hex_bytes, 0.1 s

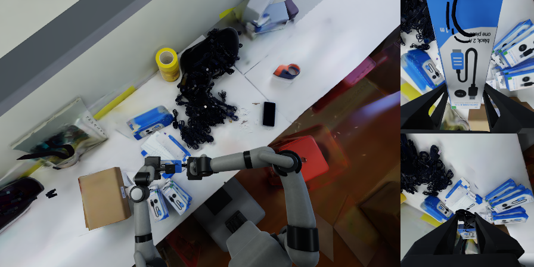R -38 1052 3, -23 96 14, -3 14 -99, 33. L -208 1082 0, 13 98 12, 1 12 -99, 61. Camera 1295, 0 99 15, 100 0 0

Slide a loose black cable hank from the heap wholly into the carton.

7AE802822800800800DE88008008008008008007DF
